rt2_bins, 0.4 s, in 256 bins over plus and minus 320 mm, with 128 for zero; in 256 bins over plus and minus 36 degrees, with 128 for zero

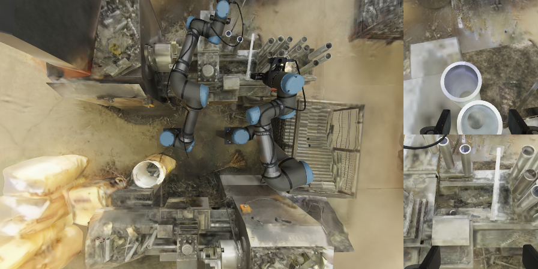R 380 -335 1344, 49 1 -87, 0 -100 -1, 87. L 853 -134 1126, 49 -10 -87, -19 -98 0, 65. Camera 64 28 2137, -4 -1 -100, -2 -100 1

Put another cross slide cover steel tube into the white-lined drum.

0 128 128 128 128 128 128 0 128 128 123 128 129 130 180
